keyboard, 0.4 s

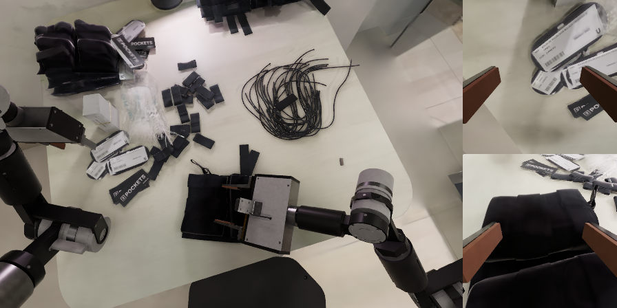R -50 577 43, -82 55 17, 21 0 98, 74. L -416 559 186, 2 100 -1, 100 -2 -4, 74. Camera 640, -6 96 27, 100 6 0

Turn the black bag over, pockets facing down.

R> a1 f3
